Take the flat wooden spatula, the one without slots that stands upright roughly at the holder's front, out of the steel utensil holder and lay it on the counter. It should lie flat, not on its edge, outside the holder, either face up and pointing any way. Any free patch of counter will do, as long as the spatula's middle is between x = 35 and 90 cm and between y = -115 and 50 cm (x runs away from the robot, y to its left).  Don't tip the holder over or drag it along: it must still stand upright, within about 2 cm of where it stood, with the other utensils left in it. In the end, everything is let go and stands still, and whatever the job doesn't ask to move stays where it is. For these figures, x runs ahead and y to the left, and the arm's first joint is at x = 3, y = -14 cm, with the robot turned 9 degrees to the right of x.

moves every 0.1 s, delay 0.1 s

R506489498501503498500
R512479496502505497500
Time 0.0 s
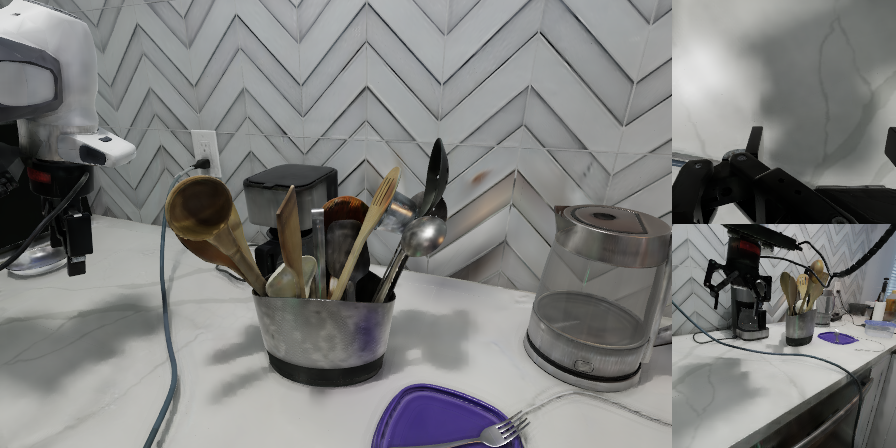C522 R395569380478598500430484569087e379483266

R524460492503510494500
R535445487504514491500
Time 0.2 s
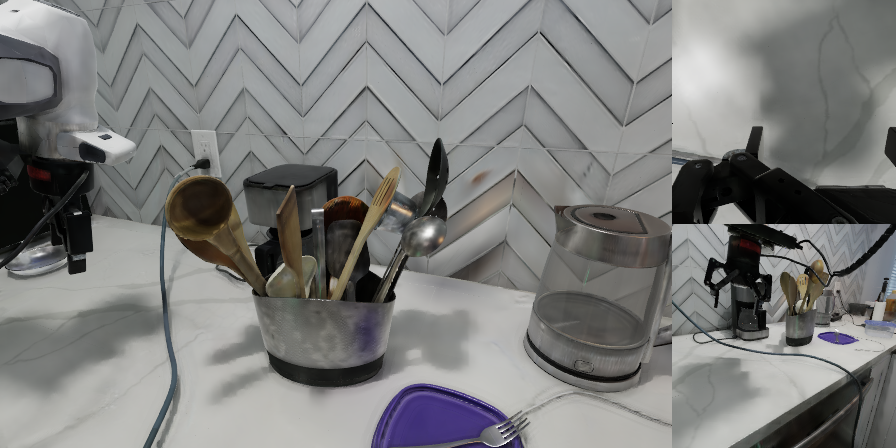C522 R397567381479598502431484570087e379483265

R542436480504517489500
R546434476504519489500
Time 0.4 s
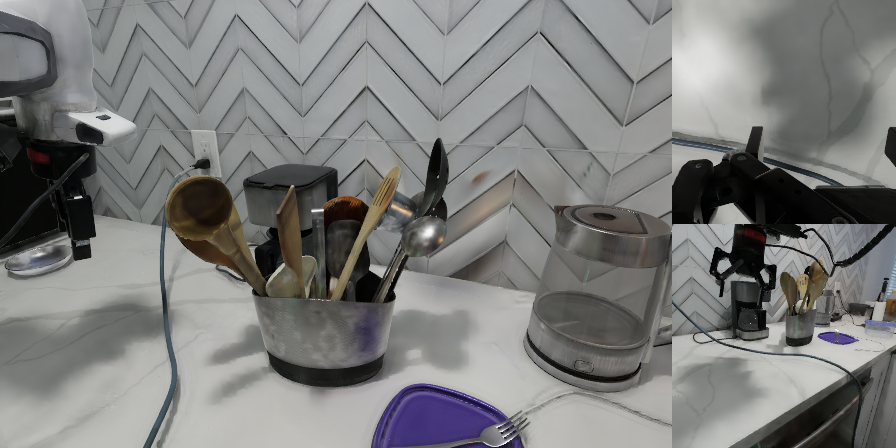C522 R402560380483598505435485574087e378483262

R548438473504520489500
R551443473504520489500
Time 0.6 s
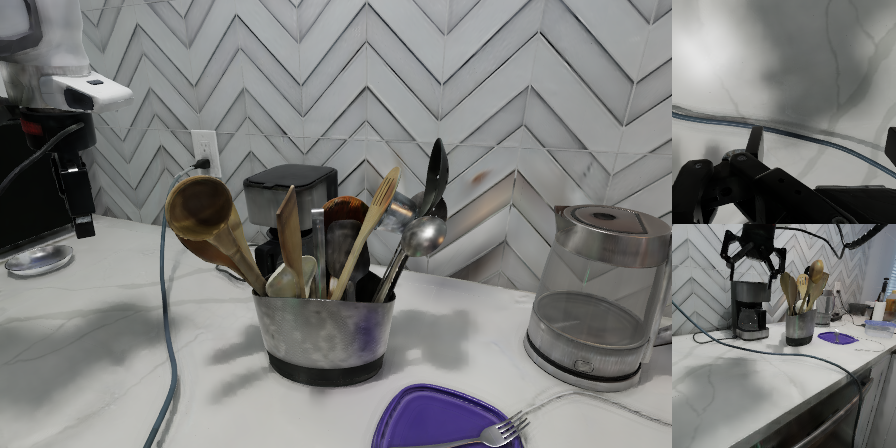C522 R410548377490599511442486580087e375484257

R554448472504520489500
R556452472504521489500
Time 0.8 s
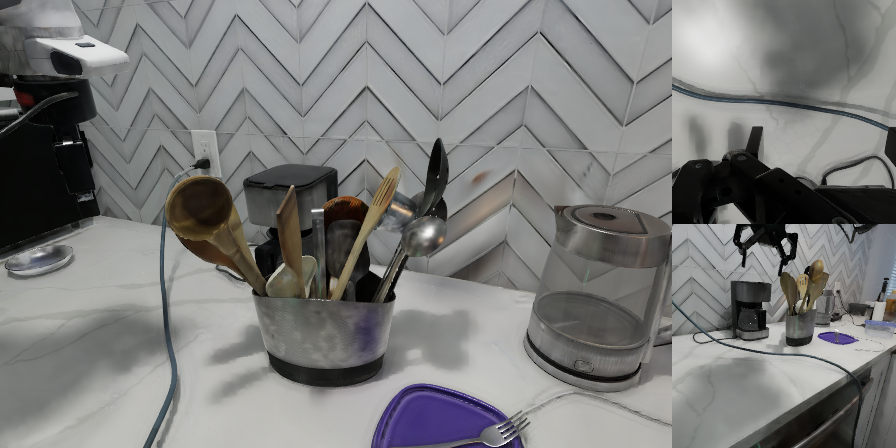C522 R418540374497599514449486585087e373484254

R552459474504520490500
R548466475503518491500
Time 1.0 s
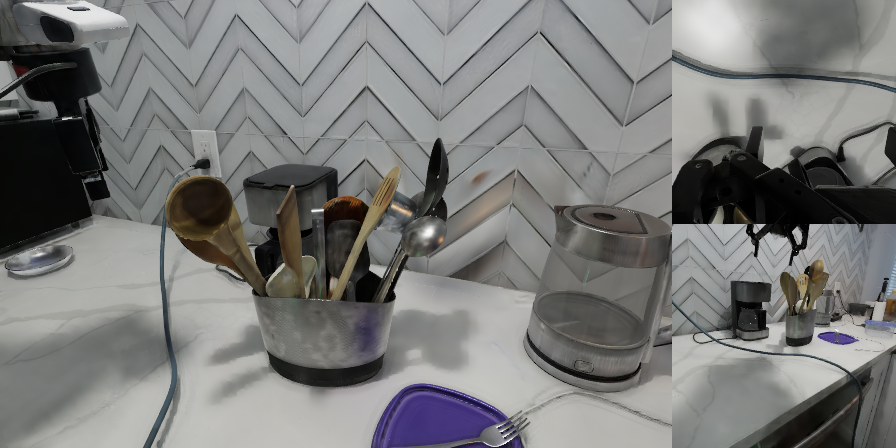C522 R424535371502599517455486588087e372484252

R544471478503516491500
R544475479503516491500
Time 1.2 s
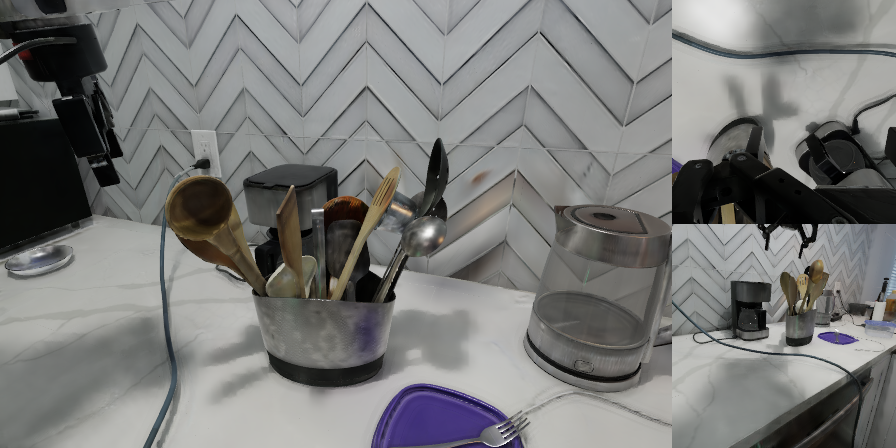C522 R433530367509598518463486592087e370485250

R545478481504516491500
R545479482504516491500
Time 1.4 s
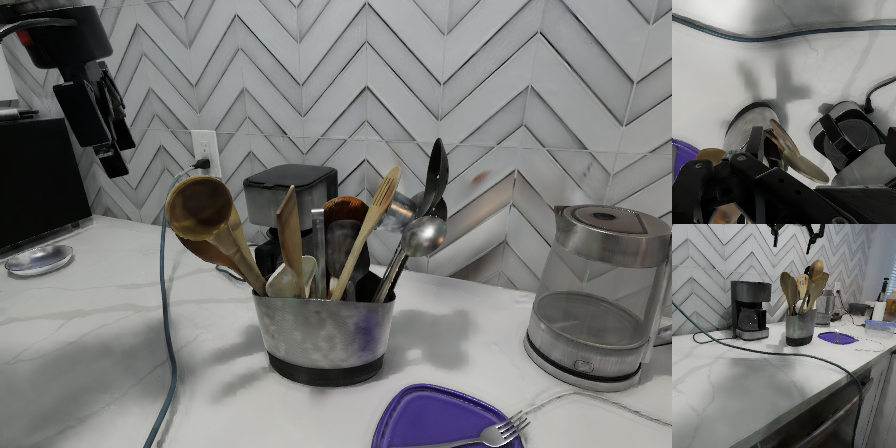C522 R437527365513597519468486594087e369485250

R547482483505517490500
R548484483505518490500
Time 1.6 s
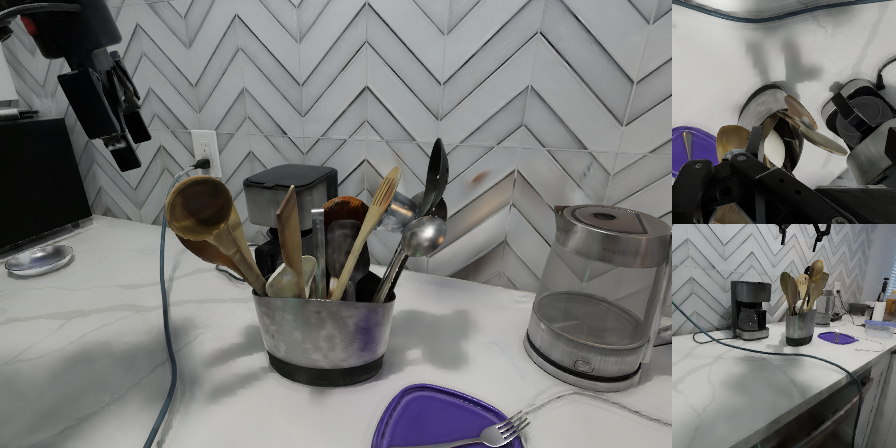C522 R444525362518596519474486596087e369485250

R545487484505516490500
R546491484505517490500
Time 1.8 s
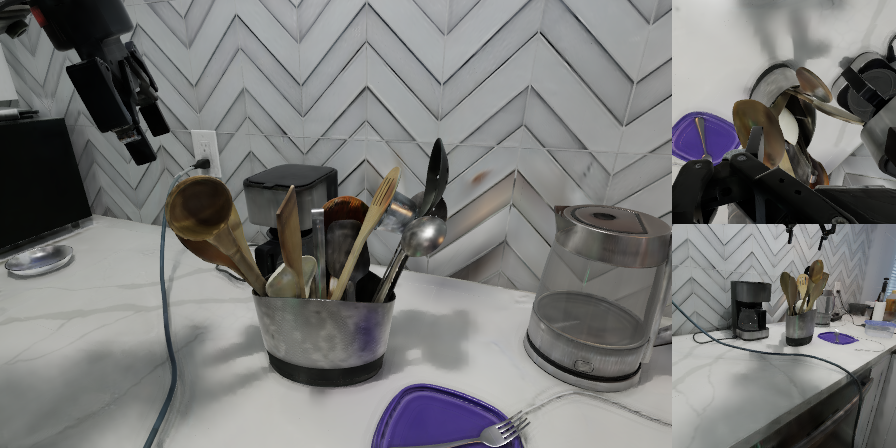C522 R450523360524595520481485597087e368485250

R547495483505517489500
R540499485505516490500
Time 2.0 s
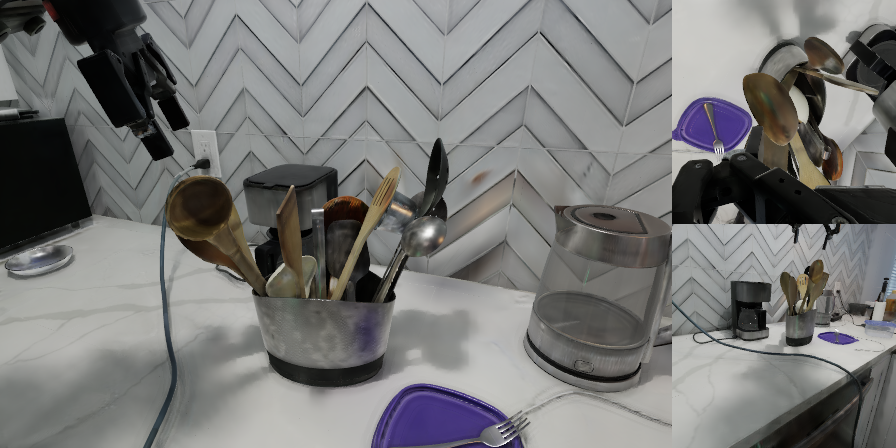C522 R457521358530593520488483598087e367485250

R536503487505515491500
R531505489504514491500
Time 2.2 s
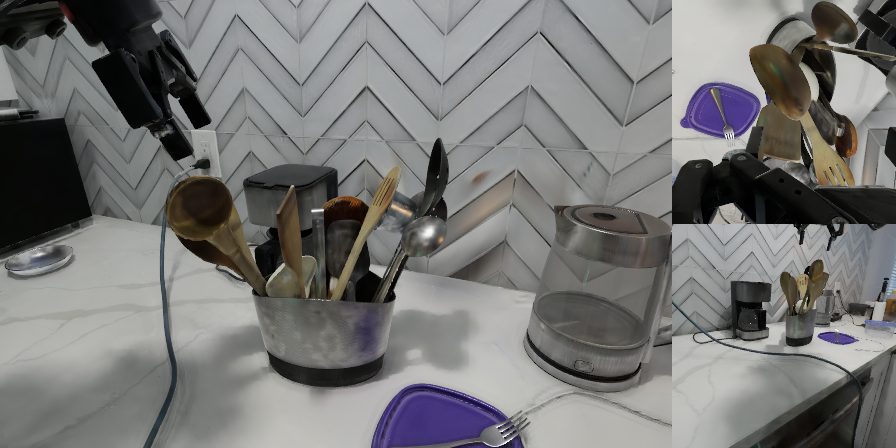C522 R463521356535592519495481598087e367485251

R528506489504513492500
R524506491503511492500
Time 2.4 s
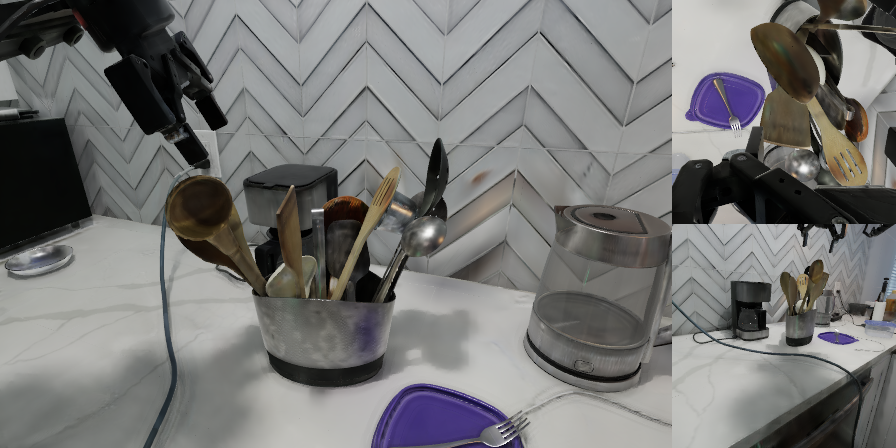C522 R469522355540590519501479598087e367485251

R517505493502508494500
R514504494502507494500
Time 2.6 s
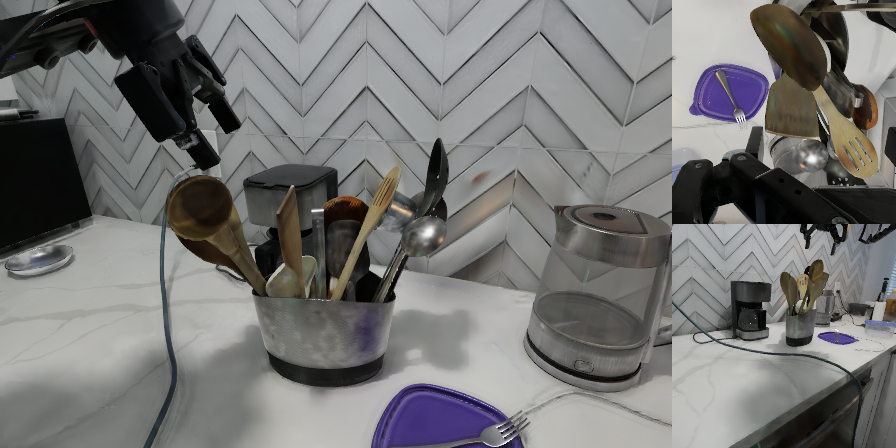C522 R471522354543589518504478597087e366485251

R512504495502507495500
R511504495502507495500
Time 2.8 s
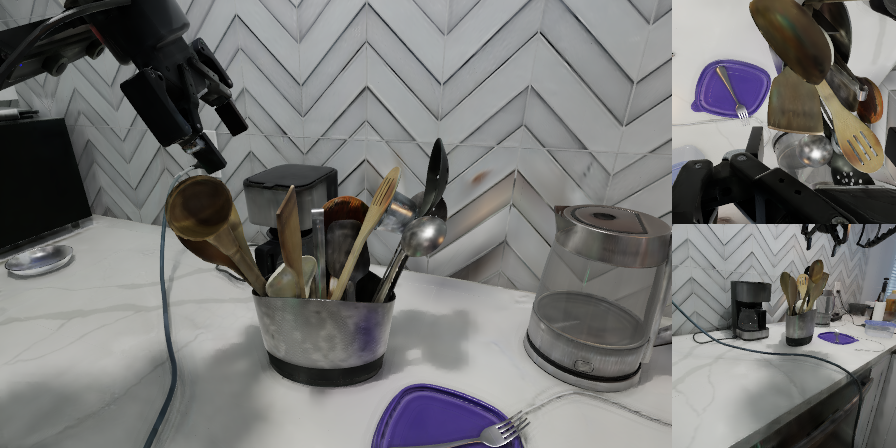C522 R473523354545588518506477597087e366485252

R511505495502507495500
R511505496502506495500
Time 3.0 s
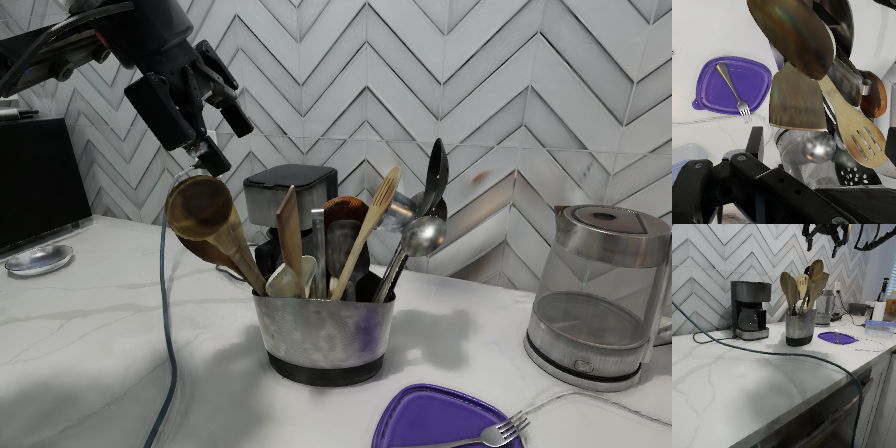C522 R474523353546587517509476597087e366485252

R511505496501506495500
R509504496501505496500
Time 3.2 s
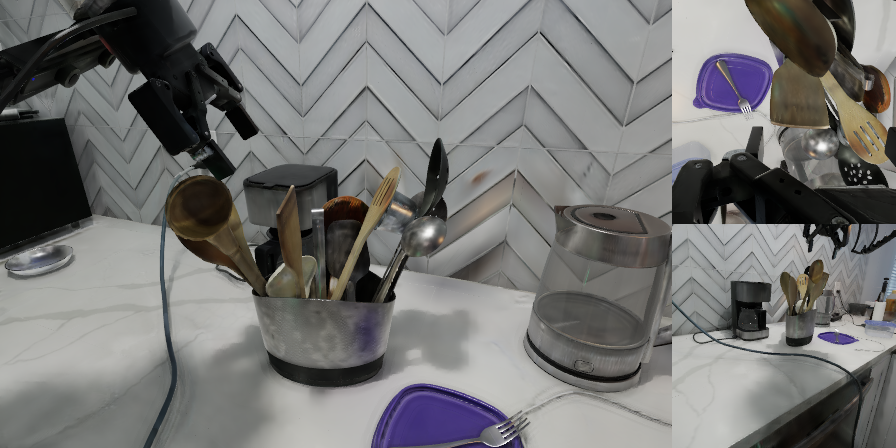C522 R476524353548586517510475596087e366485252

R507502497501504496500
R505501498501503497500
